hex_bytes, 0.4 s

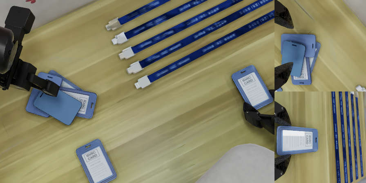R 311 1008 195, -31 76 57, 90 4 44, 68. L -246 968 208, 15 99 -4, 95 -15 -27, 81. Camera 1020, 0 98 21, 100 0 0

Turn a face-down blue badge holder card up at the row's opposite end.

7F18028108008008006637FF7E48128297EC80B1BD
